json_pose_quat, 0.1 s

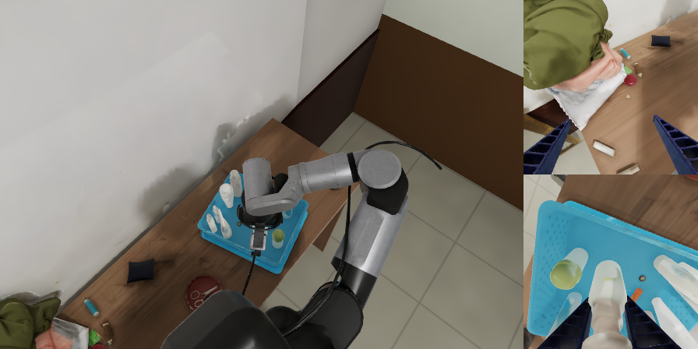R 305 -305 113, 1 0 -100, 76 65 0, 38. L 245 402 204, 73 -35 -59, -43 -90 0, 103. Camera 25 -61 1063, 37 -34 -87, -70 -71 -2
{"right": {"position": [0.305, -0.305, 0.113], "rotation": [0.004, 0.417, 0.909, 0.001], "gripper": 0.038}, "left": {"position": [0.245, 0.402, 0.204], "rotation": [0.100, 0.869, -0.194, 0.443], "gripper": 0.103}}

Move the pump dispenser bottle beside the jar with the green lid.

{"right": {"position": [0.294, -0.296, 0.113], "rotation": [0.000, 0.475, 0.880, -0.002], "gripper": 0.032}}
